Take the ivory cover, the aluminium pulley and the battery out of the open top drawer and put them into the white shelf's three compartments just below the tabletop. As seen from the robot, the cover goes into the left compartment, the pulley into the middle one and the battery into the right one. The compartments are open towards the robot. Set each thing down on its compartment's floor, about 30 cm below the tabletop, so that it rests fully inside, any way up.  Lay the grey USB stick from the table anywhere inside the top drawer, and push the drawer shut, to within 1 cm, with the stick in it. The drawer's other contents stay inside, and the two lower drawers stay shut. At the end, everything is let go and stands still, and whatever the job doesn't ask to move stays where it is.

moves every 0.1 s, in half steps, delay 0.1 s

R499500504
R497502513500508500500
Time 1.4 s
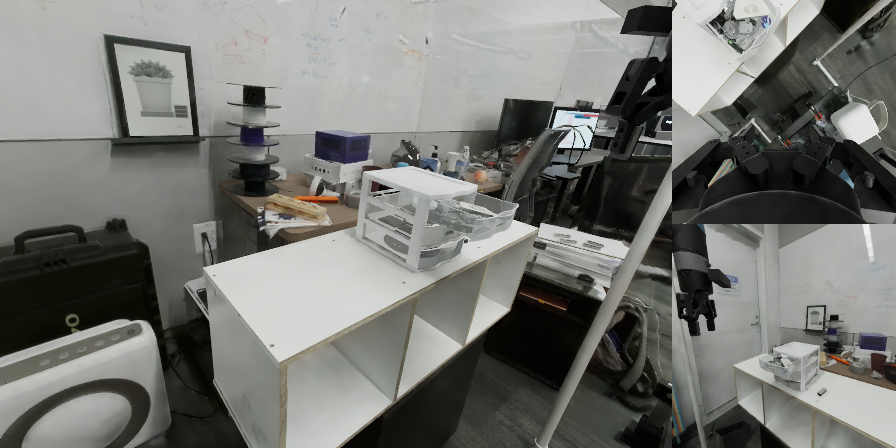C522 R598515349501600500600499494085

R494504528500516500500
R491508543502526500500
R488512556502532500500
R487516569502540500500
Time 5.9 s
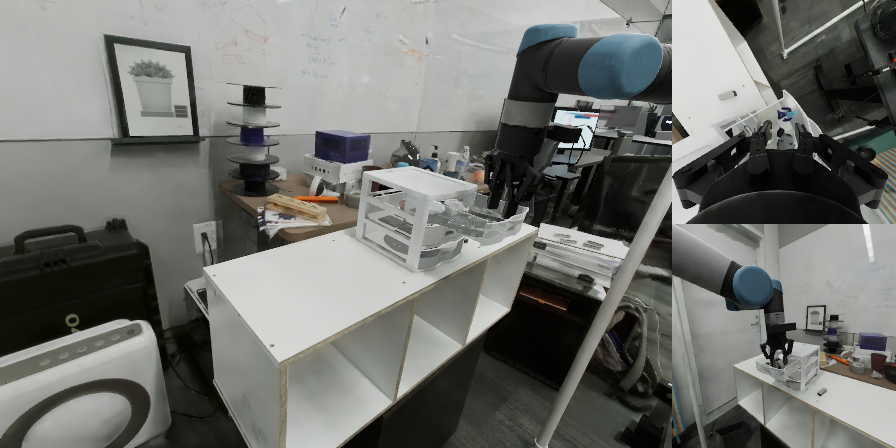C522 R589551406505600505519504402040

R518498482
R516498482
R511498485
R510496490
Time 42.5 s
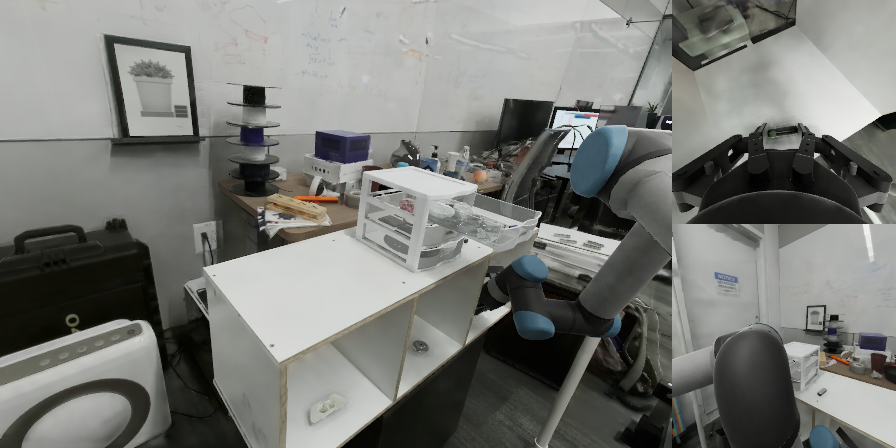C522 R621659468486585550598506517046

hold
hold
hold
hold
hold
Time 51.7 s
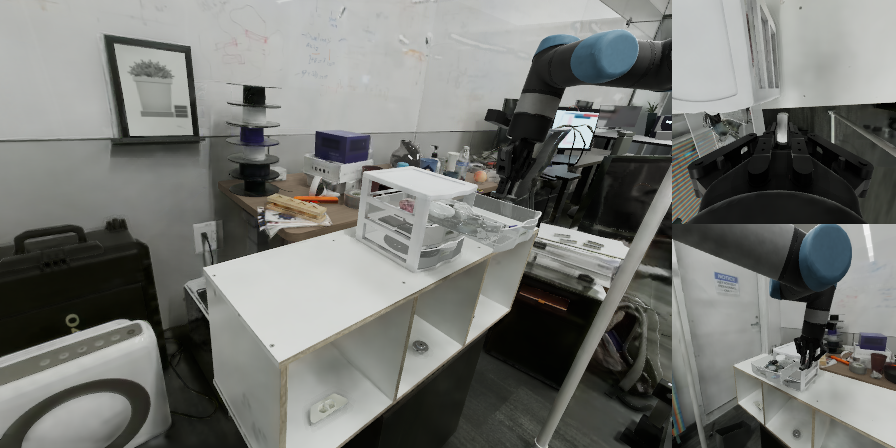C522 R600545425486598488581519556017

R455422408504492499490
R451424410503492497490
R451430421503492497490
R455436428503492497490
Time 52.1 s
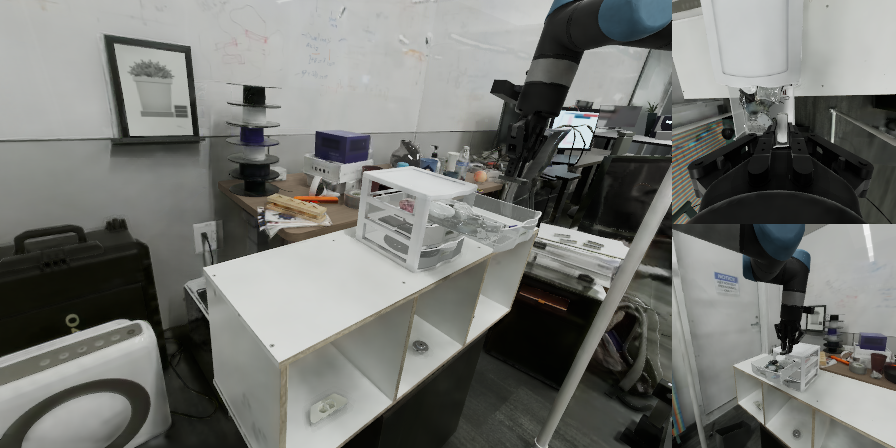C522 R591532409488599489578516561017

R474460457
R487480480
R500496498
R500496498
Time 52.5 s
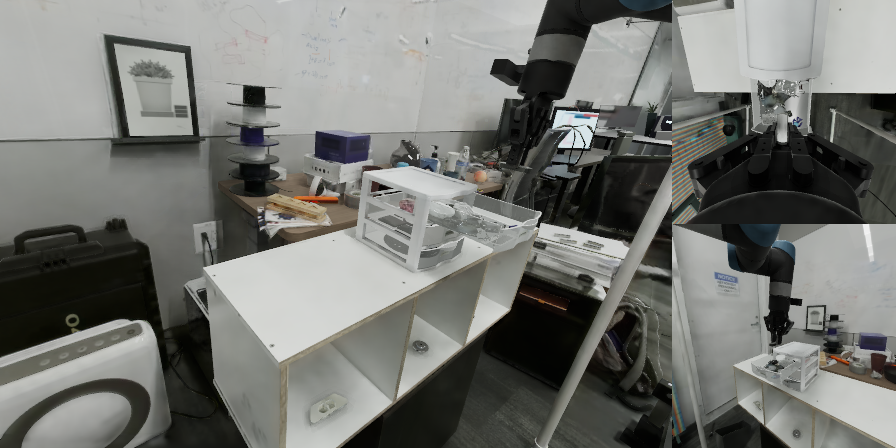C522 R588527404488599490577515562017

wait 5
R501514494
R505554476
R510598455
R514624435
R516618433
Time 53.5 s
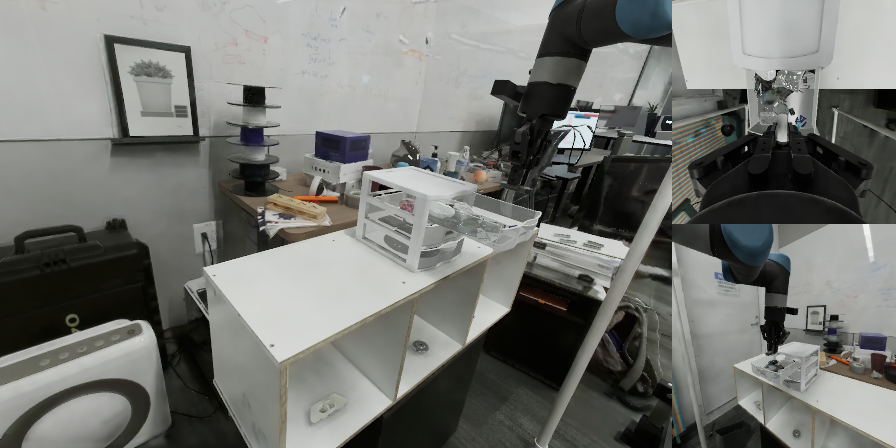C522 R589542397488599490577515562017

R513584448
R507538476
R503510493
hold
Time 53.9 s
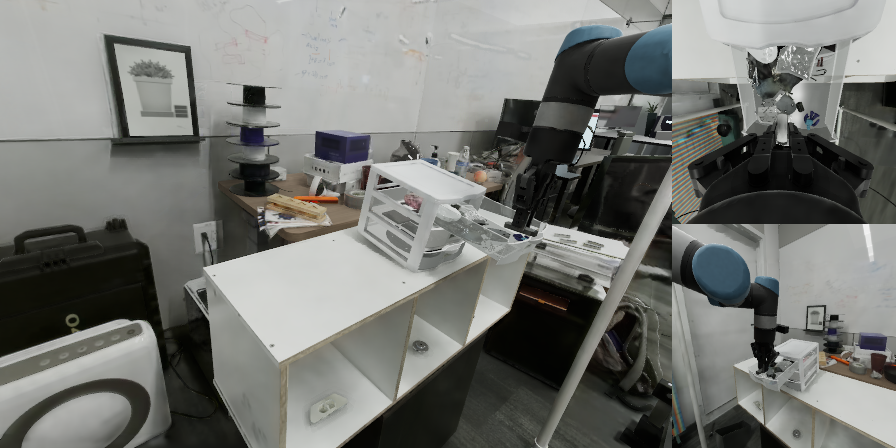C522 R591552390488599490577515562017

hold
hold
hold
hold
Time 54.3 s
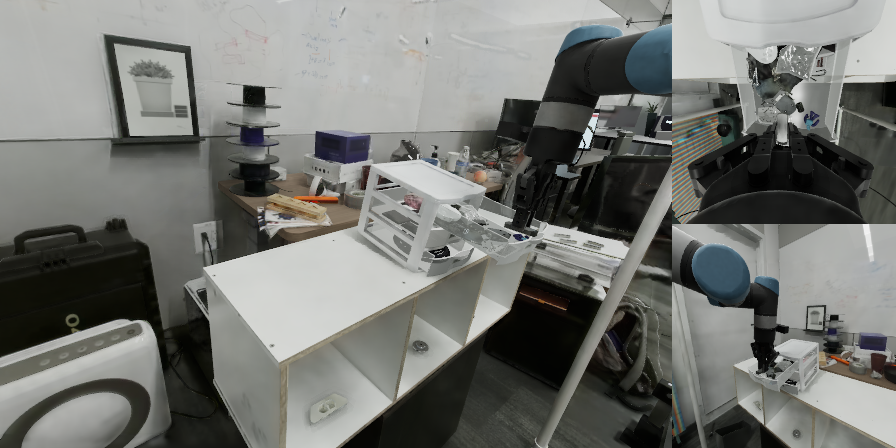C522 R591552390488599490577515562017

hold
R500502502500500502514
R500500502500500502514
R500500500500500500514
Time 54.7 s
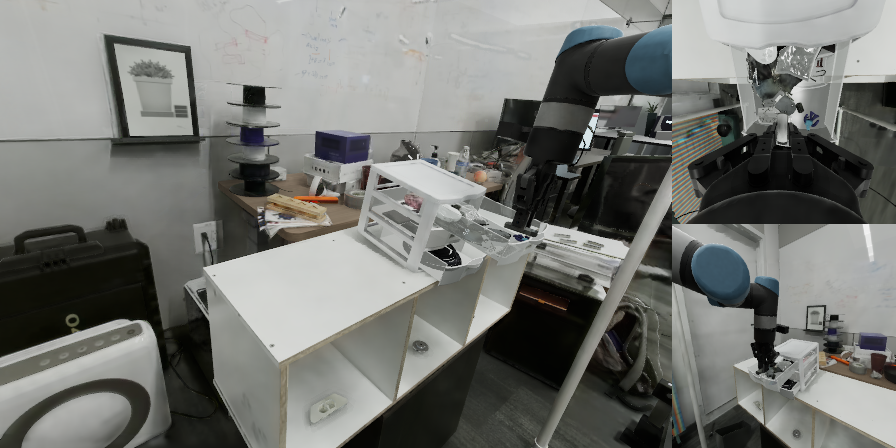C522 R591552390488599490577516562024

R500500500500500500506
R503480497
R506462492502500500500
R526448470505500493500
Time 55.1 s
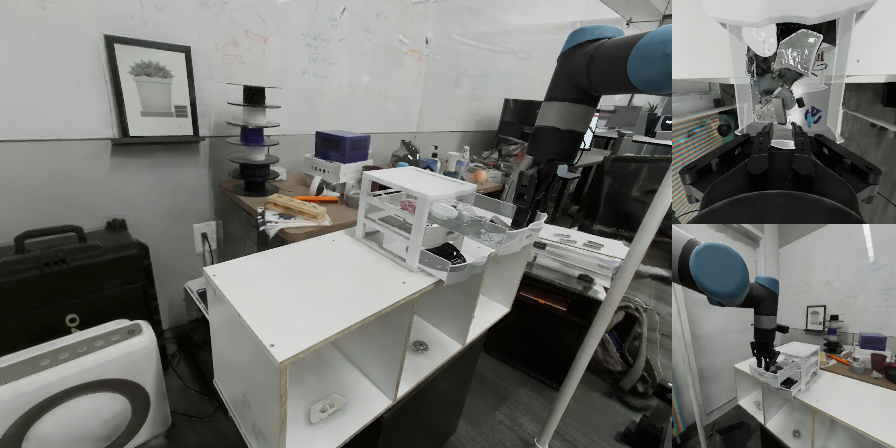C522 R591550389488599490577516562030

R542448452510500490500
R556446438511500487500
R557446436511500487500
R549454444510500488500
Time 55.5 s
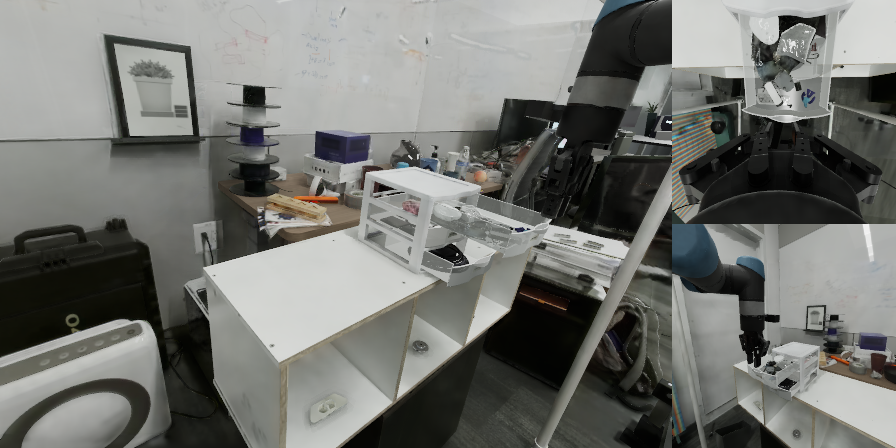C522 R600540380495600496577506563030

R541462454508500490500
R521480475505500495500
R510492490
hold
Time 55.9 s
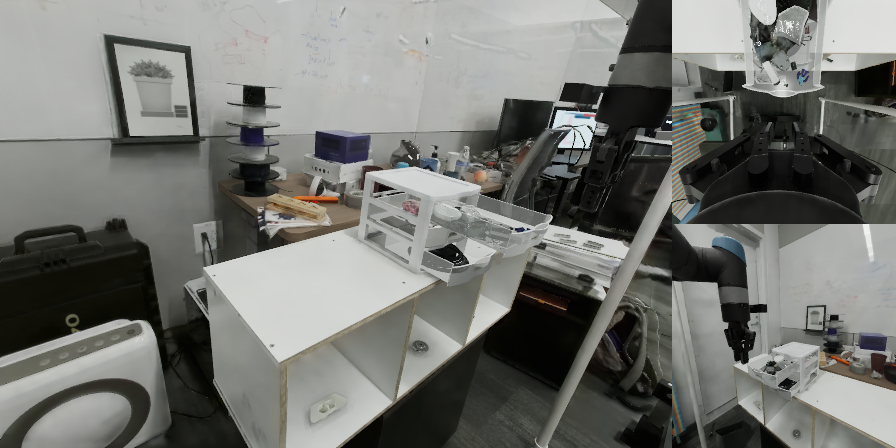C522 R605535374499600500578500563030

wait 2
R498510502
R495520505
R492526508
R490526508
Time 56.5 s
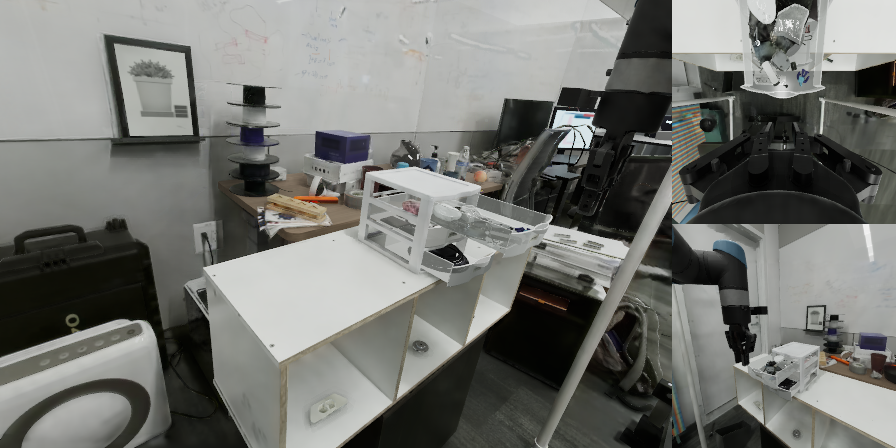C522 R604538375499600500578500563030

R490528508
R492528508
R492528508
R490528510
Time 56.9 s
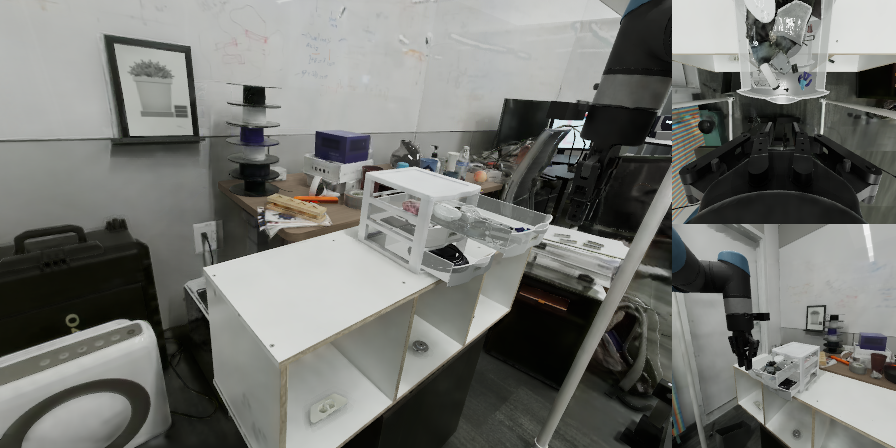C522 R603543376499600500578500563030

R490528510
R490528508
R490528508
R488528511498500498500
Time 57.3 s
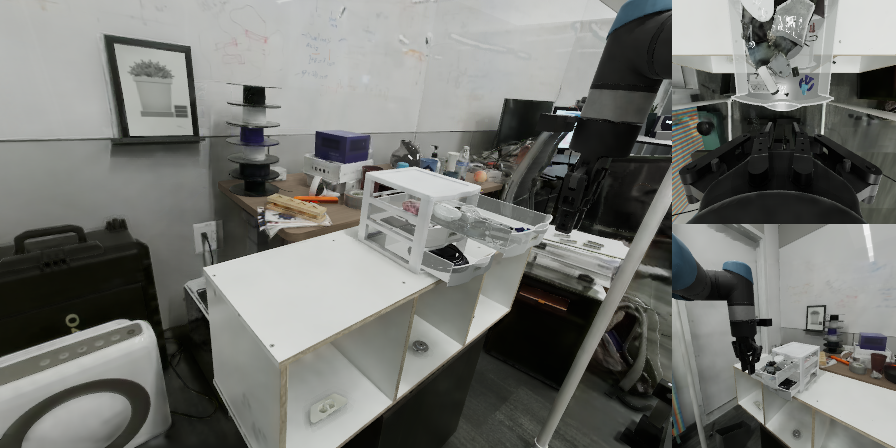C522 R601548378499600500578500563030

R485522516
R484516518
R480506521
R481500523
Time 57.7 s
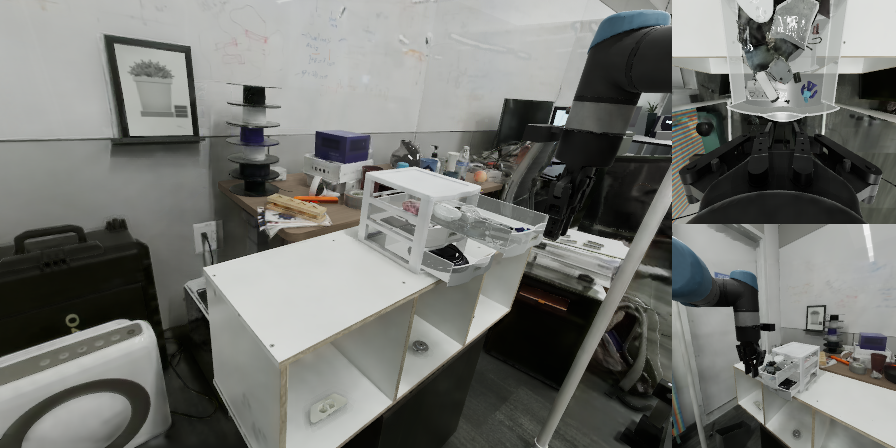C522 R599551381500600499578501563030

R479498525
R479498525
R479498525
R479498525
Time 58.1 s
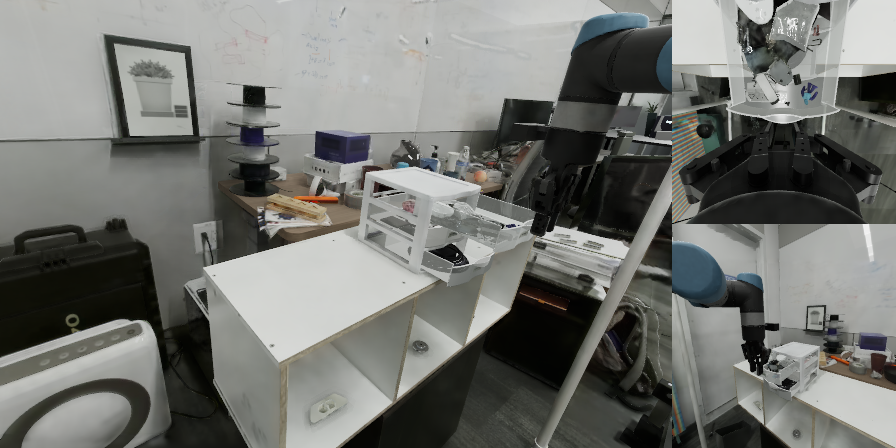C522 R596551385500600499578501563030

R479498525
R479498523
R479496523
R479498525
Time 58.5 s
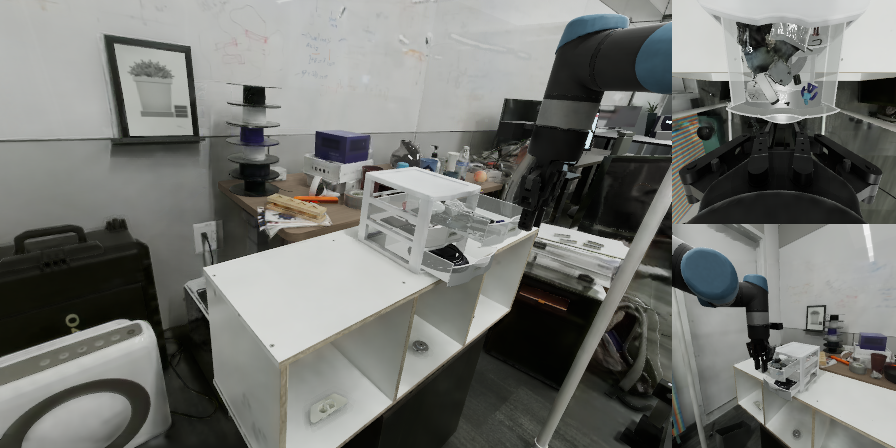C522 R592551389500600499578500563030

R479498525
R479498525
R479498523
R479498523
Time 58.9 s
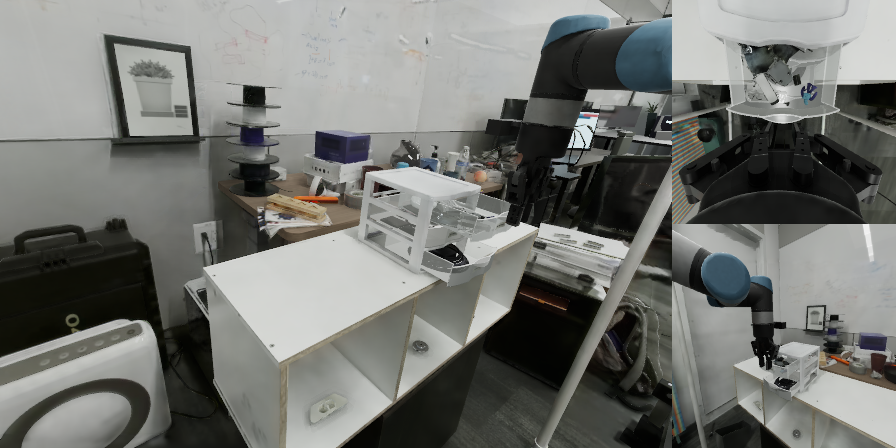C522 R589550393500600499578500563030

R479498523
R479498525
R479498525
R479498523
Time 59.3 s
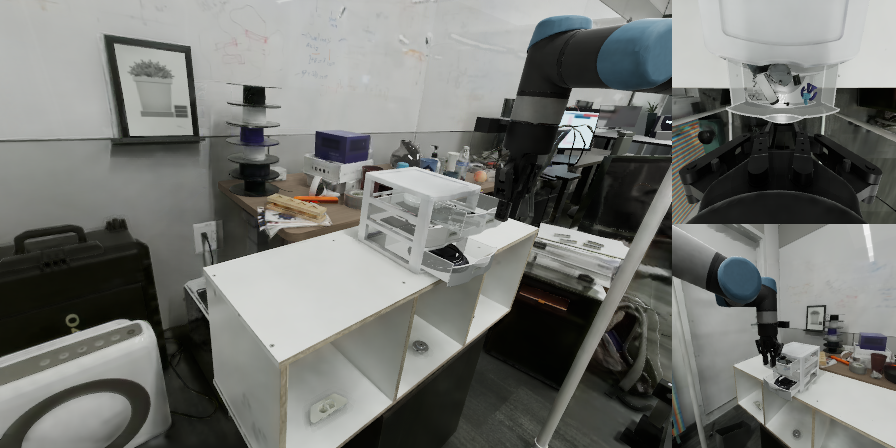C522 R586550398500600499578500563030

R477498524
R477498524
R479500523
R479500523
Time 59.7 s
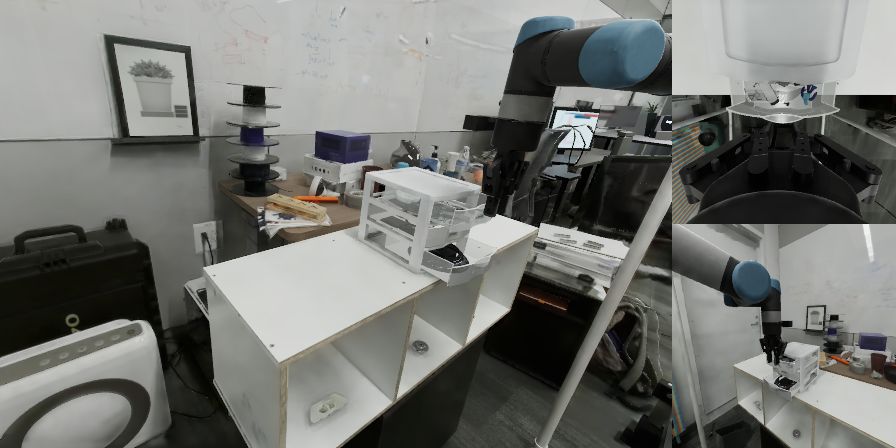C522 R582550402500600499578500563030

R479498523
R479498523
R479498523
R479500523
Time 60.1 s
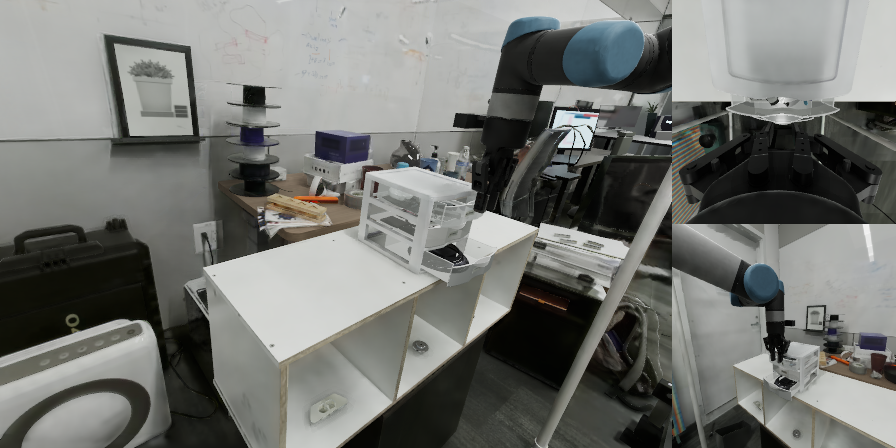C522 R579550406500600499578500563030

R480500521
R482500518
R485500514
R488500511
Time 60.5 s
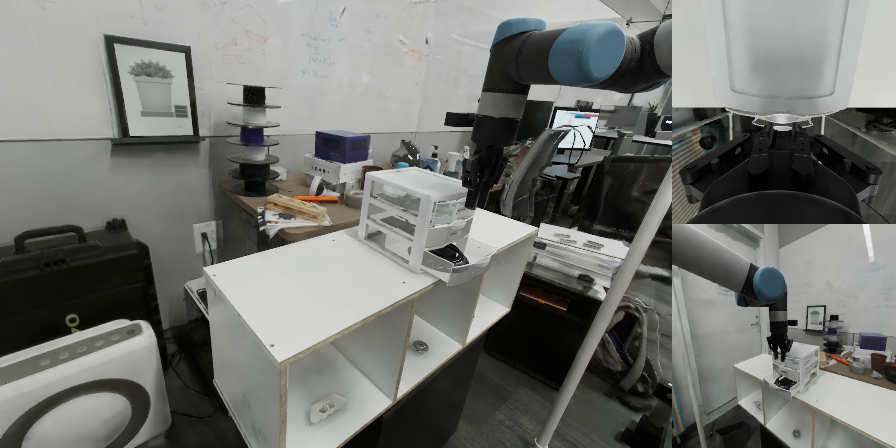C522 R576550409500600499578500563030

R491500506
R495500503
R508488488500500500540
R519476473500500500540
